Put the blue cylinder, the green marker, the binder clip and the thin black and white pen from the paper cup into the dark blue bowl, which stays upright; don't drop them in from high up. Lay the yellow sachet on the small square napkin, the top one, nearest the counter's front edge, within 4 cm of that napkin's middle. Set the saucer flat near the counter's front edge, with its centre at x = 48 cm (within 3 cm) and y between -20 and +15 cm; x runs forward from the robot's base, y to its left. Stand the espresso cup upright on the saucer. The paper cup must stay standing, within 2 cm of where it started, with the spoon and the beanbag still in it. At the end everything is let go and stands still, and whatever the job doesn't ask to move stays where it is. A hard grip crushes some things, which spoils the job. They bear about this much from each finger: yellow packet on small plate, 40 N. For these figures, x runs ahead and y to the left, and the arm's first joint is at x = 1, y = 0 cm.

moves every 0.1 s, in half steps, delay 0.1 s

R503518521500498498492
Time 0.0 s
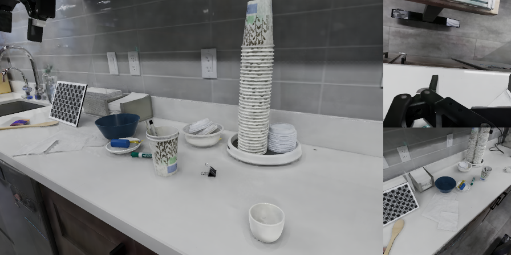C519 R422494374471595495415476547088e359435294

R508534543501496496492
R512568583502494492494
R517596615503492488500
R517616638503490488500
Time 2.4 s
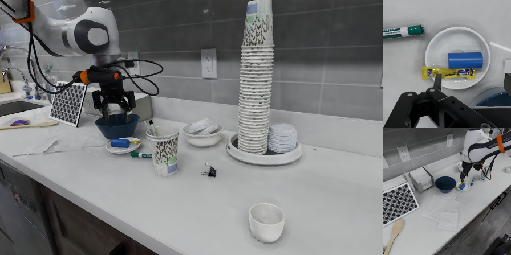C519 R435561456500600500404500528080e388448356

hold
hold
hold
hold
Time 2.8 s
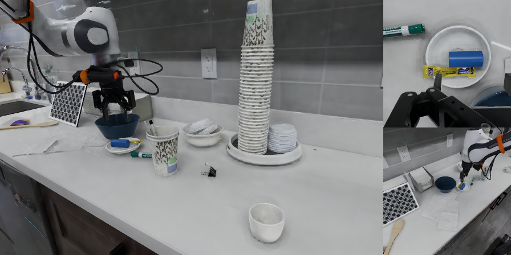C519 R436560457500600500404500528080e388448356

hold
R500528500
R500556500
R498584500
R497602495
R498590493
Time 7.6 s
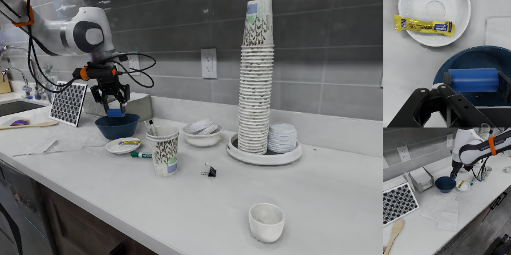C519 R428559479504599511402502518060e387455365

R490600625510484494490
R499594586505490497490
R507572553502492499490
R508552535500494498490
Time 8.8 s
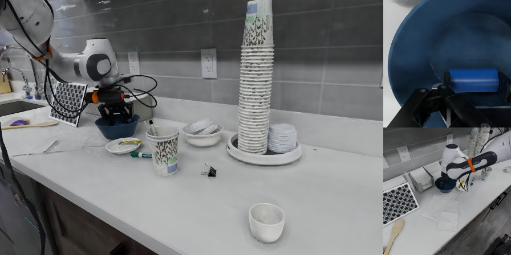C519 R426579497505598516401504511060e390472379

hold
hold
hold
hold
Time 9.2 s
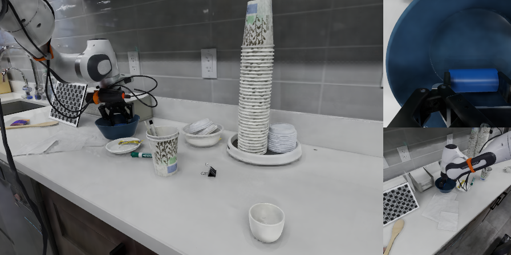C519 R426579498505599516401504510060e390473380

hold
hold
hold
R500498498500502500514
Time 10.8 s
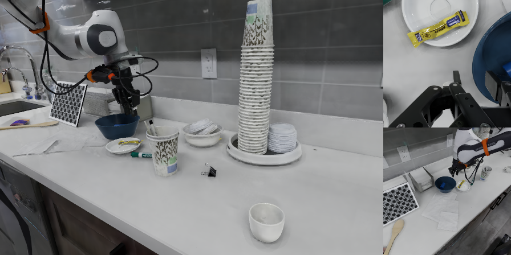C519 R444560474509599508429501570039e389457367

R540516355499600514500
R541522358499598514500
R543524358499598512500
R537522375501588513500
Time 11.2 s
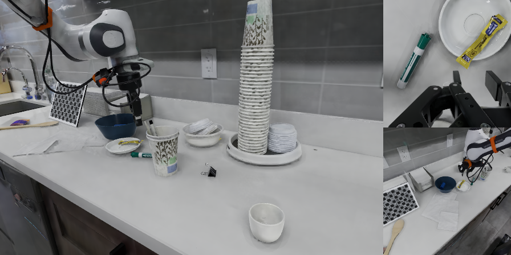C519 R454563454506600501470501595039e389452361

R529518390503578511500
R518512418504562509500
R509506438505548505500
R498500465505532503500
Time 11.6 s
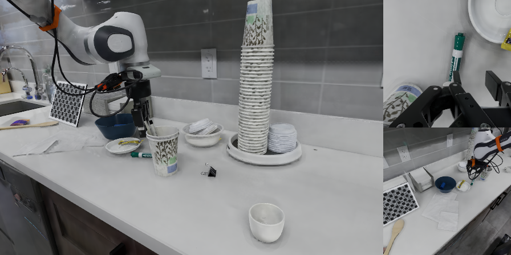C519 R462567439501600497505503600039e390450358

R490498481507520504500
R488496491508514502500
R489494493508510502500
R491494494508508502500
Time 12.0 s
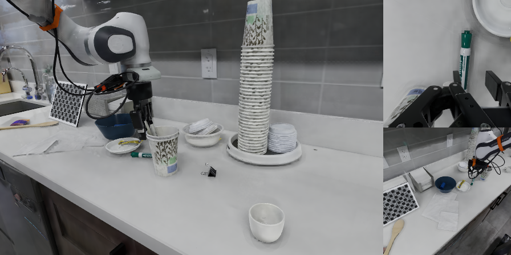C519 R462567436500600497513503599039e390449356

R491494496508508502500
R493496494506506501500
R495496495
R497498497
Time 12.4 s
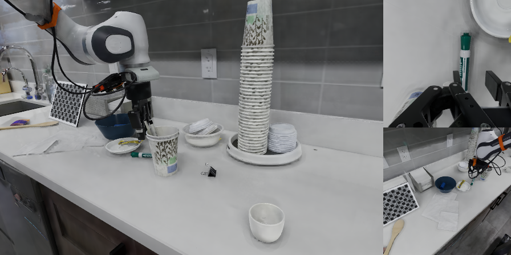C519 R461567435500600499516501599039e390448355

hold
hold
hold
hold
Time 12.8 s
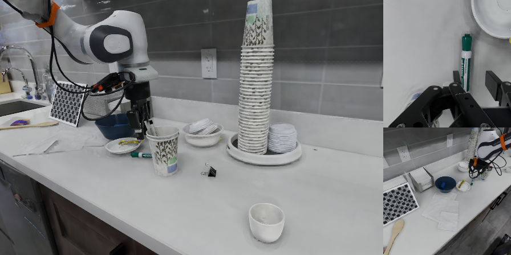C519 R461566435499600500517500599039e390448354

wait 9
R504502501
R504502501
R504502501
R505526505
R508550508500498498500
R508576508
R506592508
R503580505
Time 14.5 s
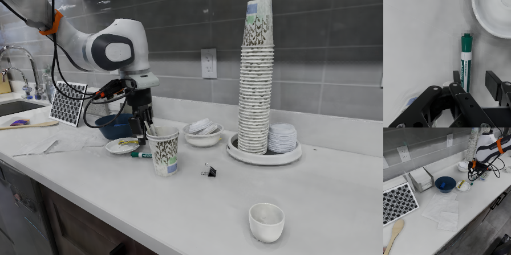C519 R462573436501600500517500599039e391450357

R500564502
R498540500501494502500
R497522497501494502500
R497508497503496503500
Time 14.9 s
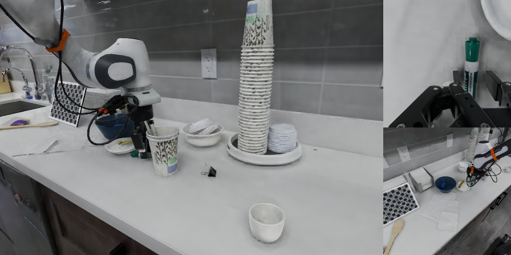C519 R462583436501600498517501599039e392454362

hold
hold
R497500497
R497500497
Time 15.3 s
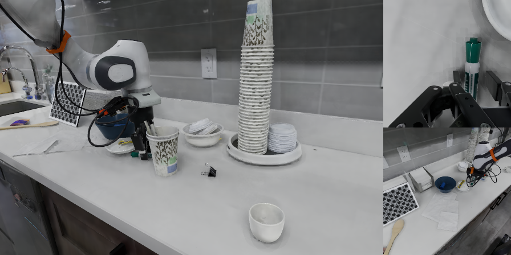C519 R462584436501600499517501599039e392455363

R497500497
R497498497
R495498497
R495498497
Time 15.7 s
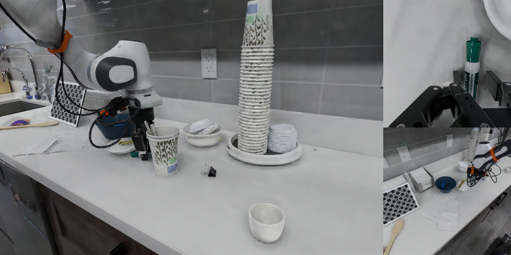C519 R462584436500600500516500599039e393455362

R495496497
R495496497
R495496497
R497496497
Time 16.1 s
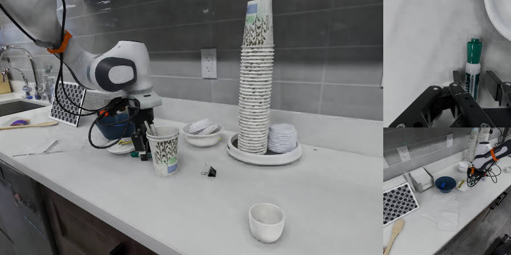C519 R461585436500600500515500599039e393454362

R498496500
hold
hold
hold
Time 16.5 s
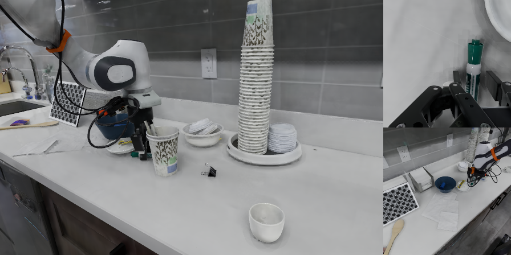C519 R461584435500600500515500599039e393454362

hold
hold
R500500500498500500462
R500500500498500500462
R500500500498500500466
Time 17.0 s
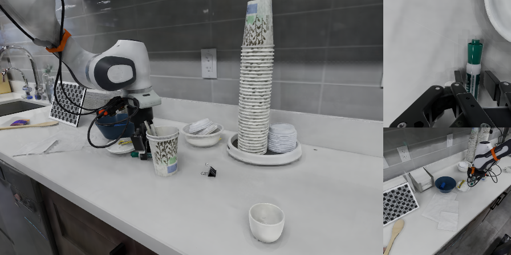C519 R461584435500600500515500599030e393454361

R500500500498500500476
R500500500498500500484
R502500500498500500484
R502500499498500500484
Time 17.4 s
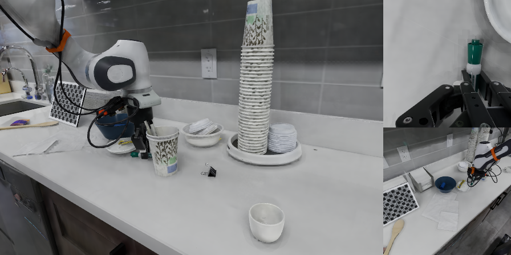C519 R461584435500600500515500599017e393454362

hold
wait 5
R499474504
R496448509
R474418539504500499490
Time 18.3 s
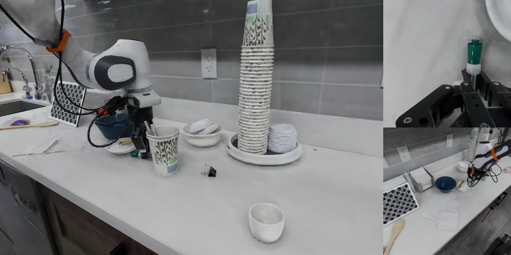C519 R461583435500600499515501599017e392453361

R453398565509500498490
R428390593511500497490
R411392610511502497490
R399414625511502497490
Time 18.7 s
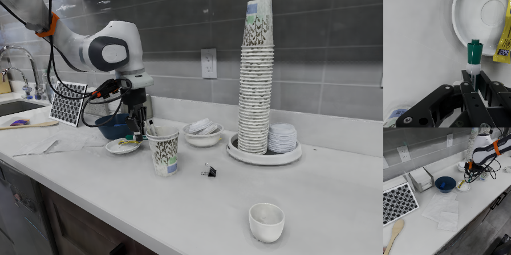C519 R455569445501600503514497599017e388450359

R397438635513502497490
R395466641513502497490
R399486644511502497490
R407508644511502497490
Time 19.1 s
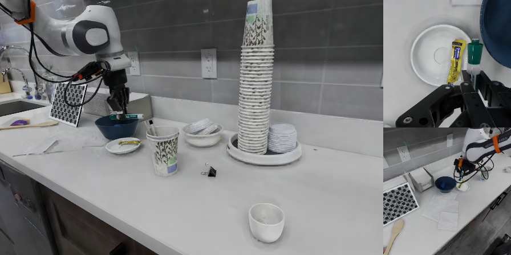C519 R437558465503599510514490598017e382450361

R415524646512502495490
R437556621509502496490
R460578597507502496490
R486594565507502498490
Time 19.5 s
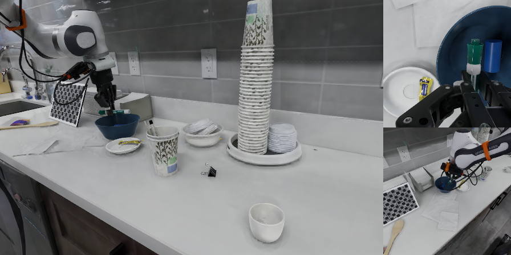C519 R422560482505599513514486598017e378455368

R504596544506502499490
R509580529506502499490
R508564525506502501490
R504538524507502504490
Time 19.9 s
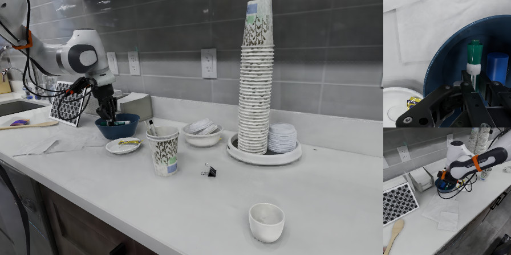C519 R421573486507599513514486598017e378462375

R503520523507502504490
R501508523507502504490
R499504520507502504490
R500506518507502504490
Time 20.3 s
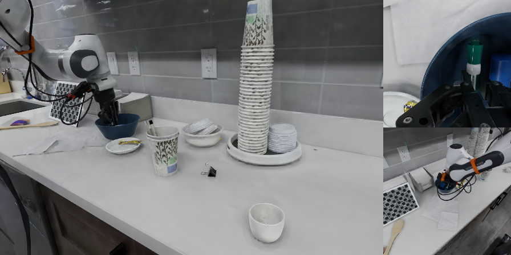C519 R422576487507599513513486598017e378463376

R498508516507502504490
R499508514507502506490
R500508510
R501504506
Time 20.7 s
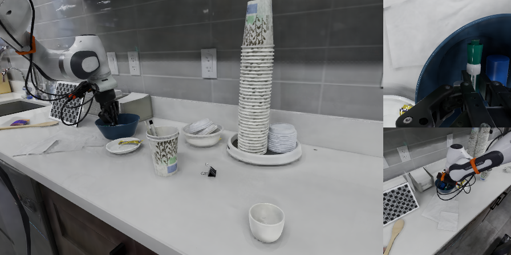C519 R422576488506599515515484598017e379464376

R499502504
hold
hold
hold
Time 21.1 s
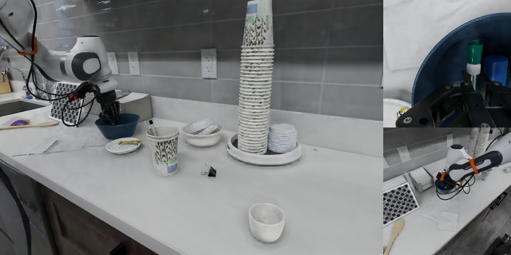C519 R422577489505599516516483597017e380464377

hold
hold
hold
R500498498499500498514
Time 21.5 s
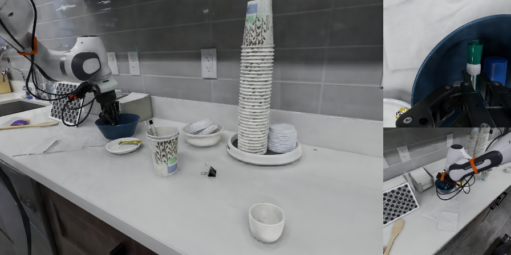C519 R422577489505599517515483597017e380464377

R500498498499500498514
R500498498499500498514
R500498498499500498506
hold
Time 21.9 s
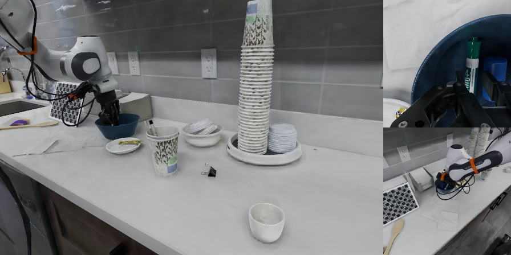C519 R422577489505598517515483597031e380464377

hold
hold
R503500497
R503500497
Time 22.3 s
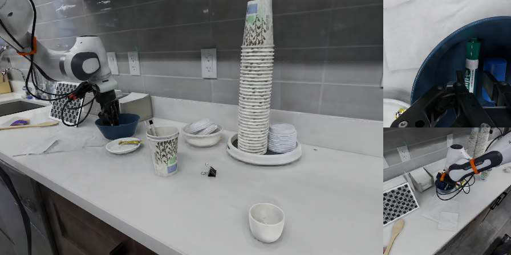C519 R421576490505598517514483597031e379464377

R503500497
R503500497
R501472496
R501442496
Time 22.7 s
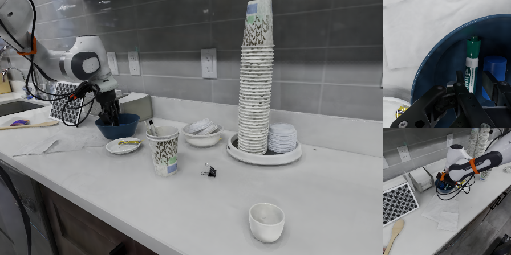C519 R422576489506598516514483598031e379464376

R521402474498502501524
R539370452497502503524
R572374415495504505521
R597392384494502507511
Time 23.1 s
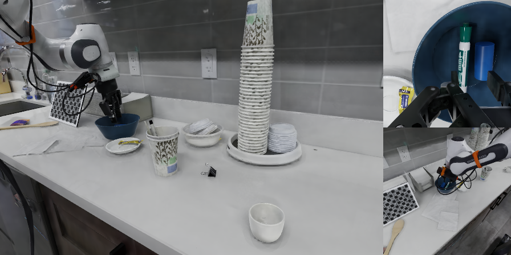C519 R427564488507598516515483597048e380460373

R613418361492500506500
R617436350492498506500
R611444350492498506500
R606444353494498507500
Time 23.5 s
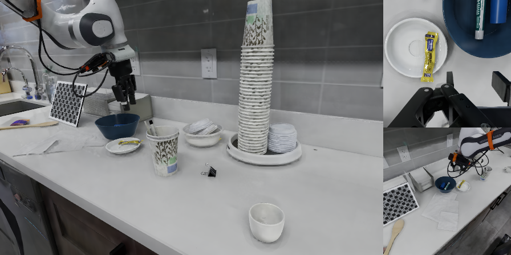C519 R447551471507599512518487598054e384452363

R603442357494498507500
R602442360494496507500
R604452361494496507500
R606462361494496507500
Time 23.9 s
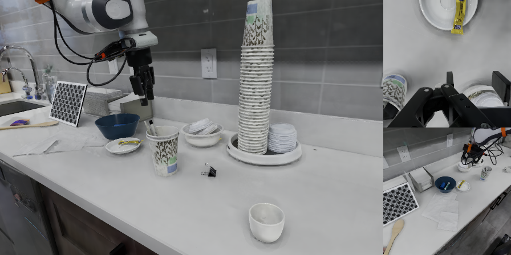C519 R467542450505599508519491598054e389447355

R610490364494498507500
R611510367494498507500
R611540377496498507500
R609564385496498507500
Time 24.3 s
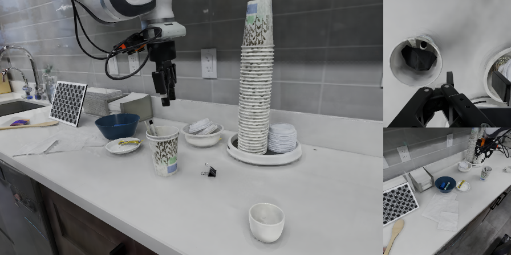C519 R486540428504600504521495598054e394446350

R606588394496498507500
R608602403496498507500
R599606425
R592604444
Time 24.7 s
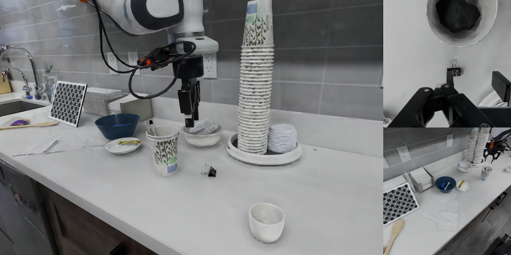C519 R502552408501600499522501598054e402450350

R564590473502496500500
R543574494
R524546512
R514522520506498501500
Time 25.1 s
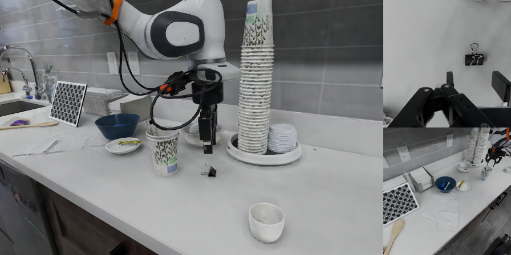C519 R511565399500600497522503598054e409456353

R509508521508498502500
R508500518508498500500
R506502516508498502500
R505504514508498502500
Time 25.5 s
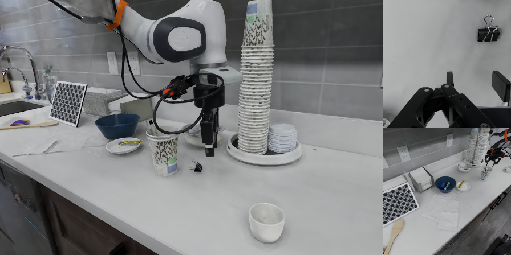C519 R512566400500600497521503598054e410458354

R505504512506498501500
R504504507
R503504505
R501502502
